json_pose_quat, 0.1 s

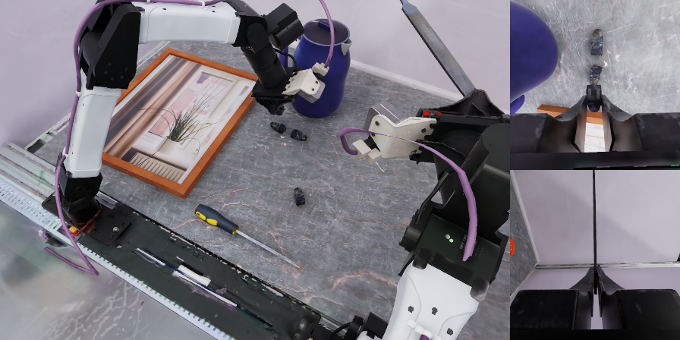R 289 -281 363, 93 38 2, -1 -2 100, 4. L 415 69 89, 22 -36 -91, -98 -7 -21, 19. Camera -205 -227 716, 54 31 -78, 50 -87 0
{"right": {"position": [0.289, -0.281, 0.363], "rotation": [0.394, 0.394, 0.580, 0.594], "gripper": 0.004}, "left": {"position": [0.415, 0.069, 0.089], "rotation": [0.056, 0.702, -0.678, 0.210], "gripper": 0.019}}

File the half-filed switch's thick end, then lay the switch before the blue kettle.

{"right": {"position": [0.291, -0.283, 0.358], "rotation": [0.392, 0.402, 0.581, 0.589], "gripper": 0.000}, "left": {"position": [0.385, 0.068, 0.062], "rotation": [0.111, 0.699, -0.693, 0.136], "gripper": 0.000}}
